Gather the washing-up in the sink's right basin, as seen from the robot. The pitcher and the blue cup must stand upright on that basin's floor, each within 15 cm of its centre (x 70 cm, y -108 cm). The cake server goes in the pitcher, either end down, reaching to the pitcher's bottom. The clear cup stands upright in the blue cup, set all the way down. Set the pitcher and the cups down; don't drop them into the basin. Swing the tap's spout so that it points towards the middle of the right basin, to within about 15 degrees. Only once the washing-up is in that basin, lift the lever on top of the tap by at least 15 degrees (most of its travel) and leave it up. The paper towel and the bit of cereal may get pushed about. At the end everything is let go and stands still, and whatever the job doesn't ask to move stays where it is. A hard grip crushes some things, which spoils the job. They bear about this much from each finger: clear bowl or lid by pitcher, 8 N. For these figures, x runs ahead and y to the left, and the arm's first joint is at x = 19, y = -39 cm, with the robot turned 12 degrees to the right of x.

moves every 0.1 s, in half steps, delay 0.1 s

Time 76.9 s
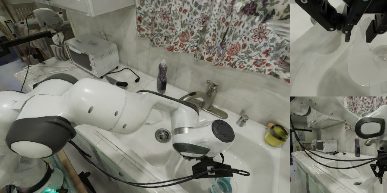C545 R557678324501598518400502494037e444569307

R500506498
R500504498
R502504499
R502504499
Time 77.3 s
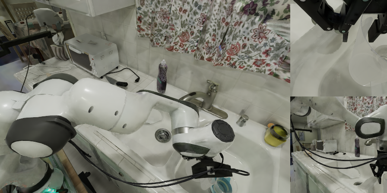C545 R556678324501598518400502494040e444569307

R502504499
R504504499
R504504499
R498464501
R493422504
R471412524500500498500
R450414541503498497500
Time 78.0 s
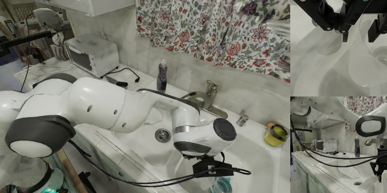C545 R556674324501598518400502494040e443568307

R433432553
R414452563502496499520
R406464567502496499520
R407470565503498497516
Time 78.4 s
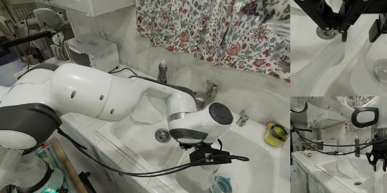C545 R551664332501598519400503491048e437561308

R409472564506498493507
R409472564506498493500
R412474562506500493500
R411472564508500492500
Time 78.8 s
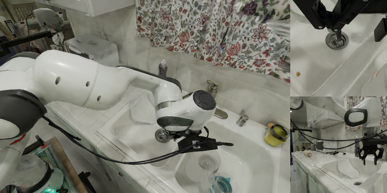C545 R541661342500598520401503488060e429555310

R410474568508500492500
R413474566510498492500
R411474566510498492500
R411474566510498492500
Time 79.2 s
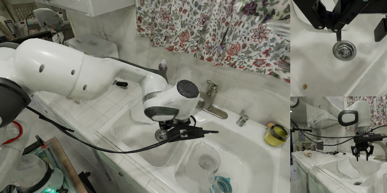C545 R530658352501598522401504485060e421550311

R414476563510498494500
R415478565511490497500
R417478567515482500500
R429482558515480500500
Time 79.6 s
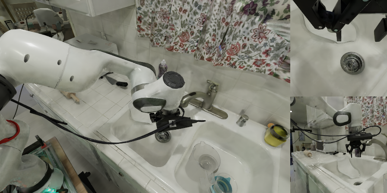C545 R520655362500597525402505481060e414546312

R431486561514476502500
R430488565511472505500
R431490569511472507500
R429488575511472505500
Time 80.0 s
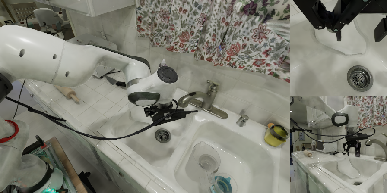C545 R512653371495596529405504469060e412545313

R432484580511472505500
R435482578511474505500
R436480581511476505500
R437480583511476505500
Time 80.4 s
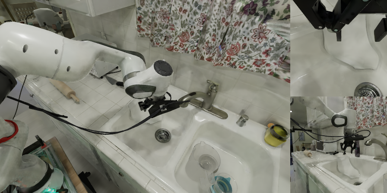C545 R503653383488595530410502457060e411545315

R438480581511478505500
R438482581511478505500
R439484584511478505500
R442486582511480507500
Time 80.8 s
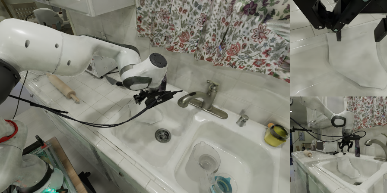C545 R495651394482593531415501447060e410545317

R441486584511480507500
R443488585511478507500
R445492585511478507500
R445492587511480507500
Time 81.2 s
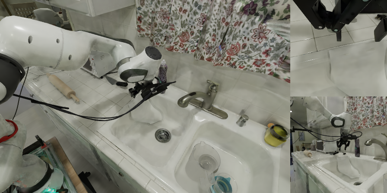C545 R487649404478593531420501440060e409545319

R444492589511480507500
R445492587510480509500
R445492587510480509500
R444494589510480509500
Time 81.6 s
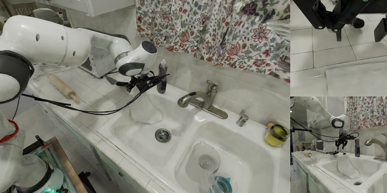C545 R478648417472591530427500431060e411547323

R445494587510480509500
R444496589508480508500
R445496587508480508500
R450498582508480508500
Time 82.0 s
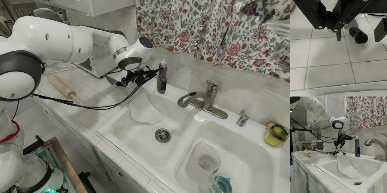C545 R469648429467590529434500425060e413549327

R463498563507486506500
R470504552505488505500
R476506544505488503500
R477508540503488503500
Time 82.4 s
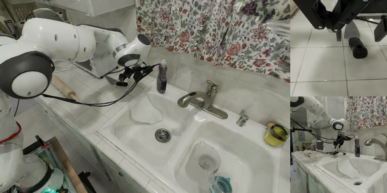C545 R464648438462588528439500420060e415552331

R478508536503490503500
R482508530503490503500
R485506525504492501500
R488504522502492500500
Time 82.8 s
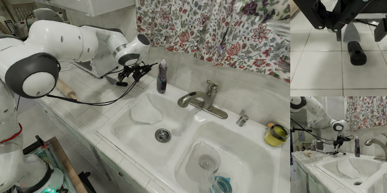C545 R461649442460587528442499419060e417554333

R488504522502492500500
R486504521502492500500
R487504519502492500500
R490502514502492500500
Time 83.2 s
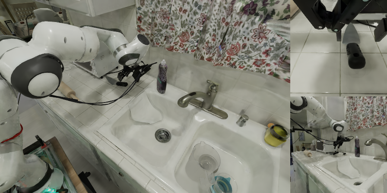C545 R460650444459587528443499418060e418555334

R493502511502494499500
R496500507
R497500505
R497498505
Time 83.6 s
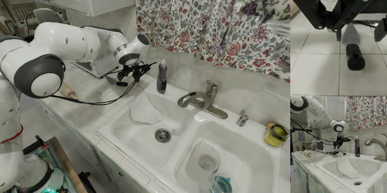C545 R459650445458587527444499417060e419556335

R497498505
R497500505
R497500503
hold
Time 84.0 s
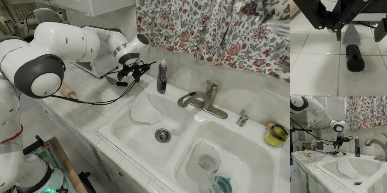C545 R458650446458587527446500416060e418556335

hold
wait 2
R509530496500506500500
R517558492500510500500
R517558492500510500500
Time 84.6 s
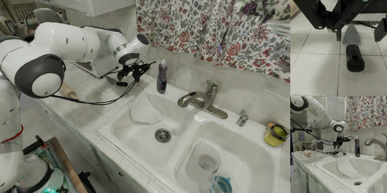C545 R458650446458587527446500416060e419556335

R511566488500510500500
R507564489500510500500
R500560494500508498500
R495556497500506498500
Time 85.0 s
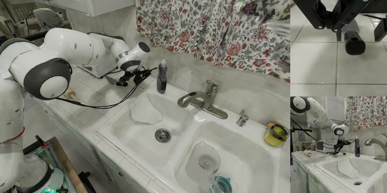C545 R460661446459587528443499418060e422559337

R493538496500504498460
R493522496502504499460
R497508495502504499460
R498502493502504499460
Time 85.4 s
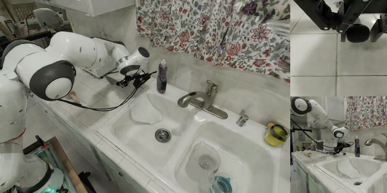C545 R460666446459587528442499419047e423561338

R498500493502504499463
R498500493500504498465
R498500493500504498465
R498500493500504498465
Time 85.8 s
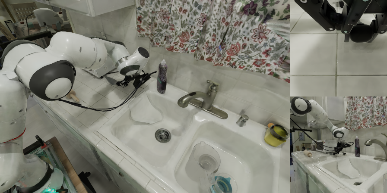C545 R460667446459587528442499419035e423560338

R497500495
R497500495
R499500496
hold
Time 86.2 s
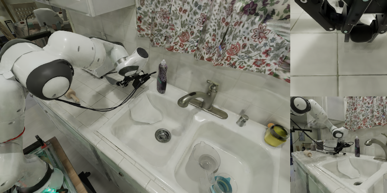C545 R460667446460587530440500420035e422559337

R511466482
R522432469497498495490
R529424458497496495490
R526428455497496495490
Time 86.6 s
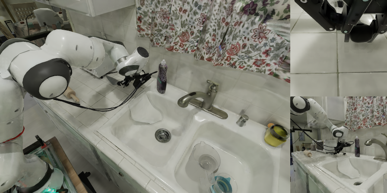C545 R462664444462588530439501420035e421558336

R521446458495494497490
R514466462494494499490
R510478468494494499490
R509484471494494499490
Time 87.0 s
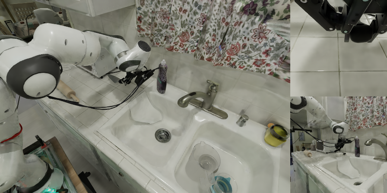C545 R466656439465589530439503421035e418555333

R509486473494494499490
R509484473494494499490
R509482473494494499490
R509482473494494499490
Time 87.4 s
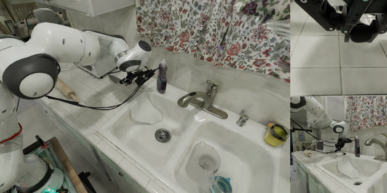C545 R468655437466589530439504421035e417554332

R505484479494494499490
R501486482494494500490
R498490485494494500490
R498490485496494501490
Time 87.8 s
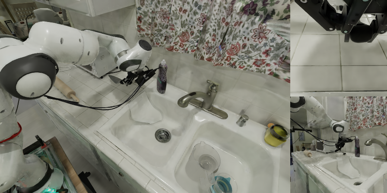C545 R469654436467589530440504420035e417553331

R499492487496494501490
R499490487496494501490
R500490492496496501490
R500490498
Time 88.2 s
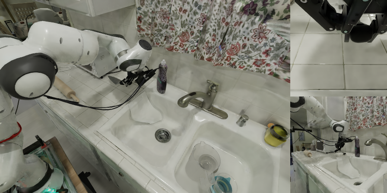C545 R469654434466590528441503419035e417553331

R501492504
R502496507
R502498507
R502502507
